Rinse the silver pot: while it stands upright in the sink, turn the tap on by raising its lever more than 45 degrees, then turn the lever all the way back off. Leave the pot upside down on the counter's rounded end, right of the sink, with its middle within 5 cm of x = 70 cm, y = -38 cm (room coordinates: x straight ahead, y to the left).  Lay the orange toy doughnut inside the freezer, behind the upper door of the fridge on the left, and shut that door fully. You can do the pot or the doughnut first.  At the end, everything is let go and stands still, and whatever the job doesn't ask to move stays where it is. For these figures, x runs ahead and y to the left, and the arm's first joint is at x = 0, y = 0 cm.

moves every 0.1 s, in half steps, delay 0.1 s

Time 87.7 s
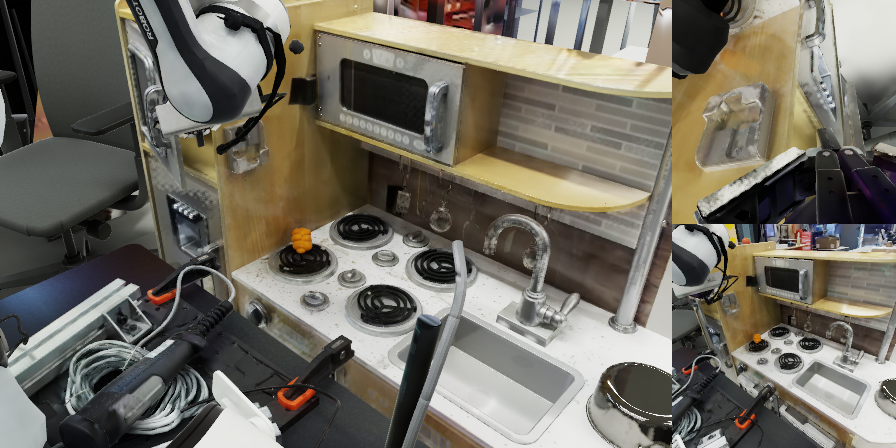C531 R446595473490585551408511464000e433465383

R500492500
R500492500
R500494498
R500494498
R500494498
R500494498
R500496496
R500498496
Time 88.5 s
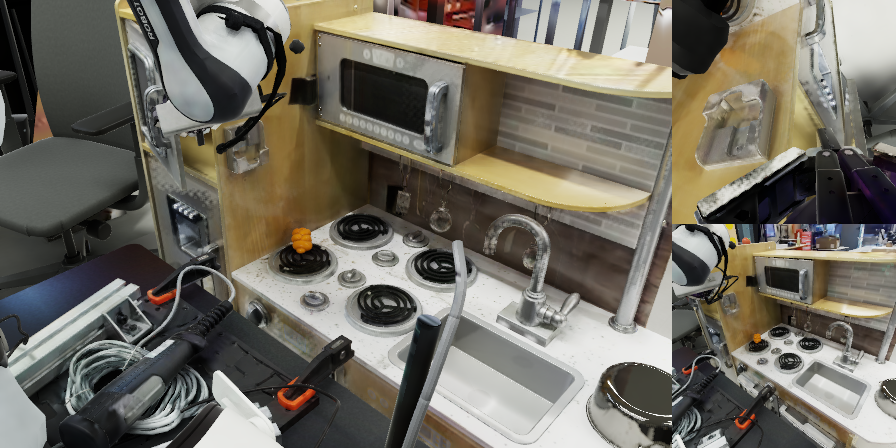C531 R446594473490585552407511464000e433465383

R500500494
R500502494
R500502494
R502502496
hold
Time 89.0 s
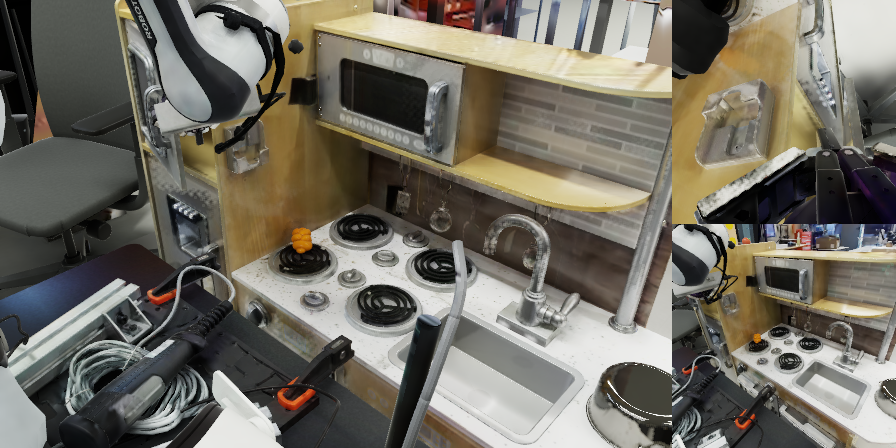C531 R446594473490585552407510465000e433464383

hold
hold
hold
R499500510
R494500521500498498500
R486500529
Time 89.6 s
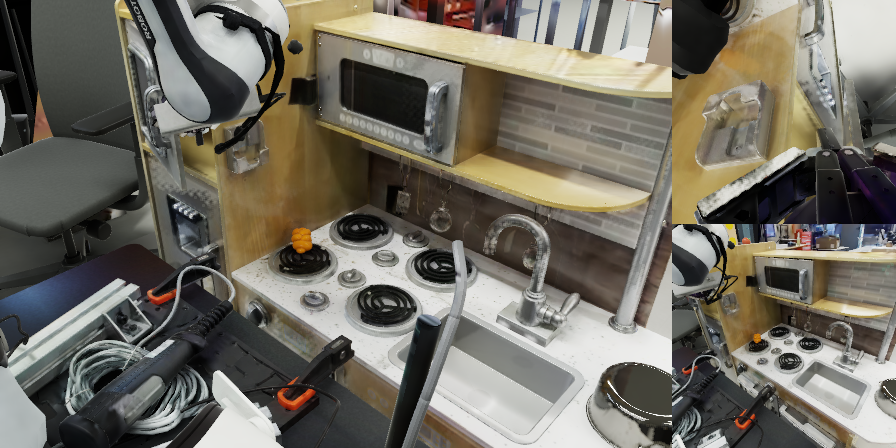C531 R446594473490585552407511464000e433464383

R483500538500498496500
R482502544e505510514
R482504546e509514517
R477504534
R478504524
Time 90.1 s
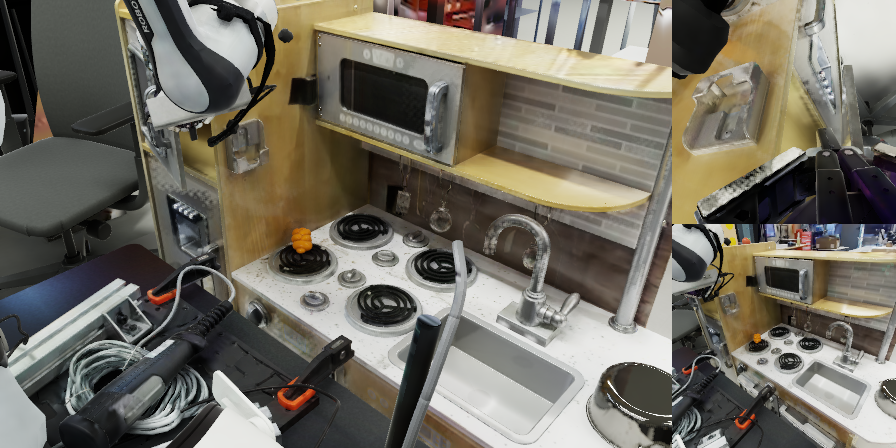C531 R442593477492585552408513464000e432464383

R468508505498498504500
R459508493498498506500
R438506481497500510500
R419504472495500512500
R405500470495498514500
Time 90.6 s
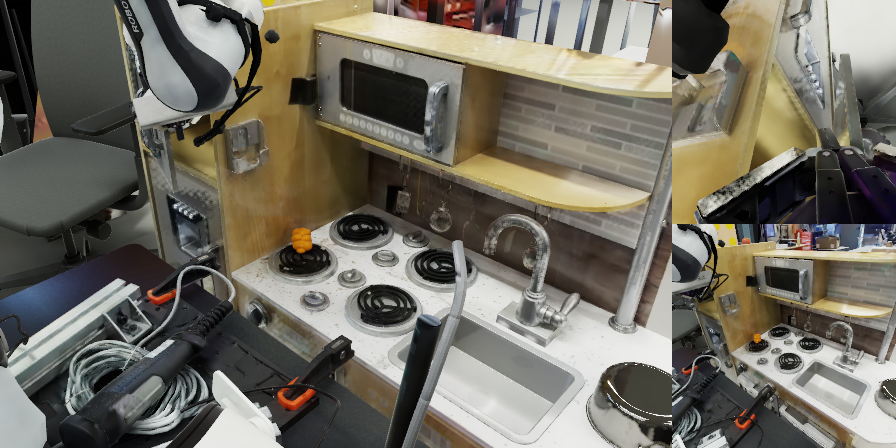C531 R435594477489585551408511462000e432464383

R398498474495498516500e493490487
R408496481495500514500e495492490
R409496489495502514500
R415494497495502514500
R422494500495502514500
